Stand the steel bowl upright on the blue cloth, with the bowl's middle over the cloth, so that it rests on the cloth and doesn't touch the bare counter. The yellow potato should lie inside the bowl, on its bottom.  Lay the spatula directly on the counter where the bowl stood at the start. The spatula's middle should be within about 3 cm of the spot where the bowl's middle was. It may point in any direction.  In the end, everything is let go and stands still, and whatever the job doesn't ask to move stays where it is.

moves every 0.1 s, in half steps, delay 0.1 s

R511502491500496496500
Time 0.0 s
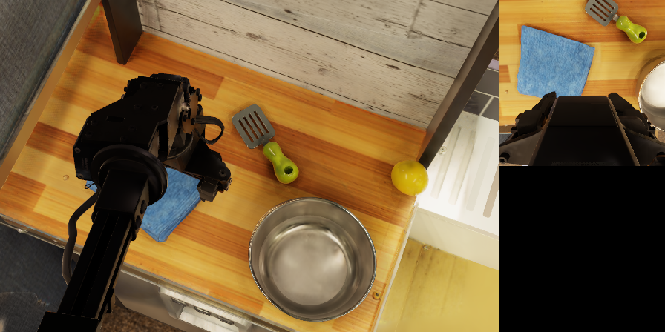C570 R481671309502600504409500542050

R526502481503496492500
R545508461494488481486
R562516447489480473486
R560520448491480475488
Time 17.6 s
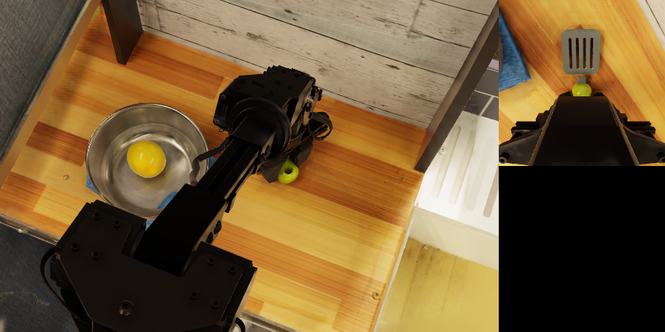C570 R504693320500600500414500449021

R500500500500500498480
R502482496
R505466491
R513464457502500498490
R524466430
R536468397
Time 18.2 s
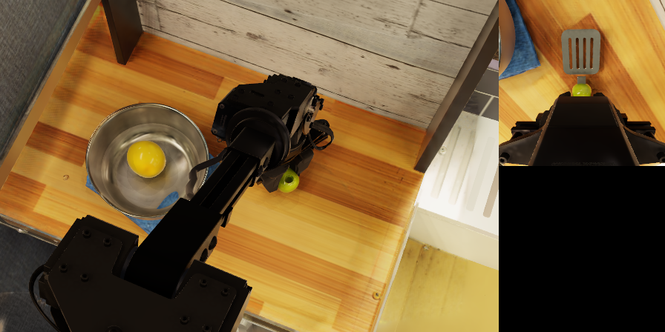C570 R505690314500600499415499447021

R543466382
R538478394502506496490
R534494415502506496490
R518516448
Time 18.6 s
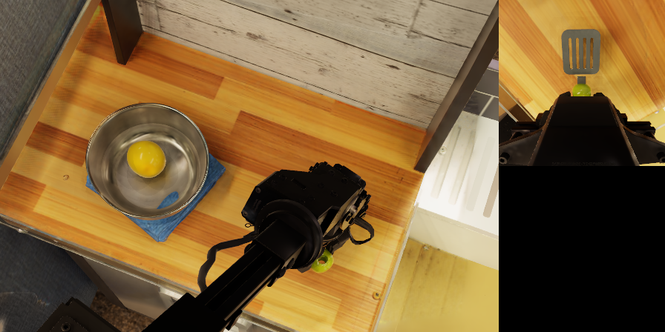C570 R511686293500600500415499447021

R509530473498504502490
R503520488
R500506496
hold
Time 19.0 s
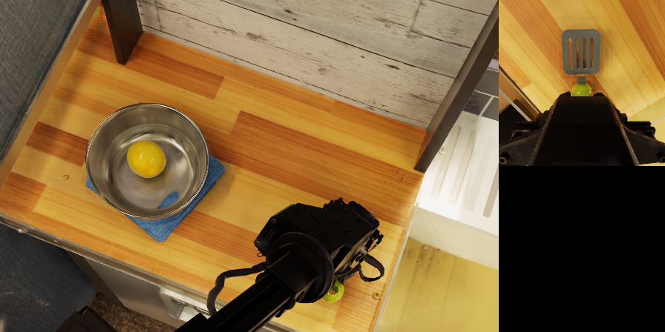C570 R513688289500600500415500448021

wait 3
R500508498
R500514500500502500490
R498518500
R498516500
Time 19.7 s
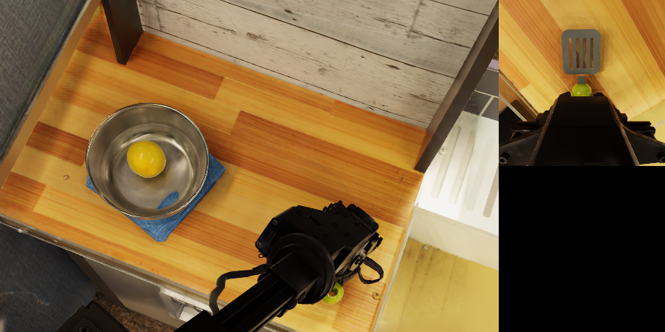C570 R513690289500600500414500448021

R500512500
R500508500
R500506500498502500518
R500502500500502500518
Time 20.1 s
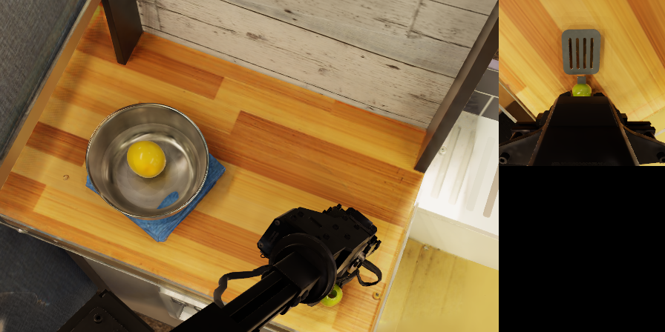C570 R513692289500600500414500448022

R500502500500500500514
R500500502
hold
hold
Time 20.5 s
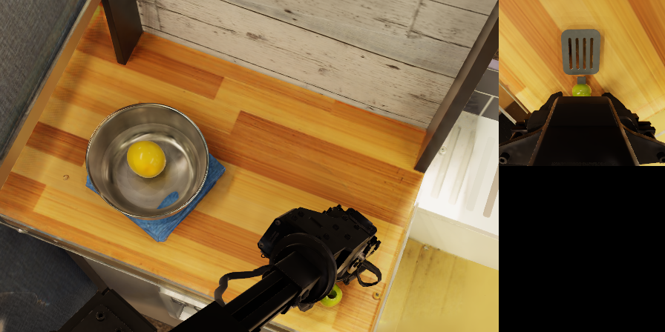C570 R513693289500600500414500448037

R504478504502500498500
R507456509504500496500
R505432507502500496513
R502414500500500498513
R504408502502500496507
R504410502
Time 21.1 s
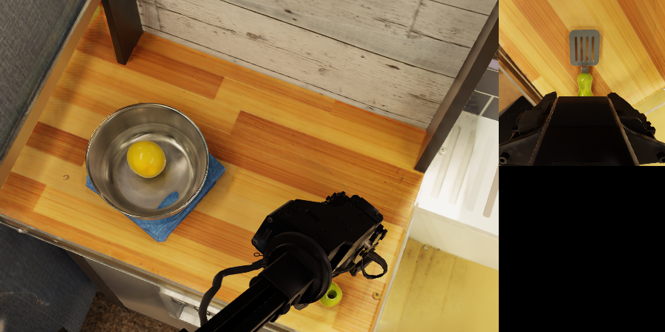C570 R513681288499600499414498449049

R502432500
R502454500
R500476498
R502488500
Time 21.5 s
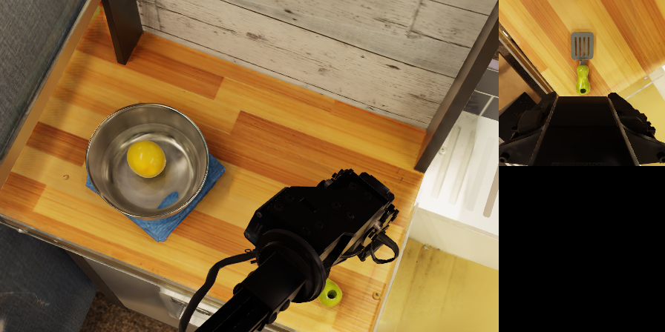C570 R513670289500600500414500449049

R500494500
R500494498
R500494498
R500494498
R502494500
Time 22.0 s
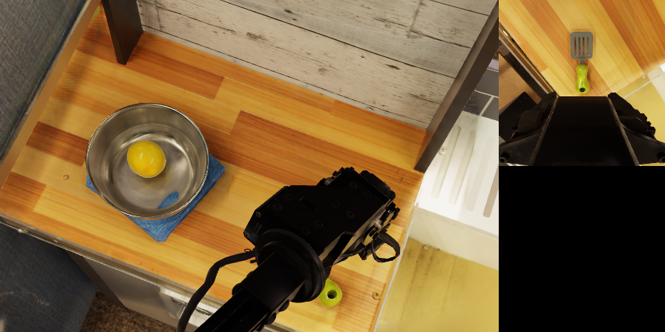C570 R513670289500600500414500449049

hold
hold
hold
hold
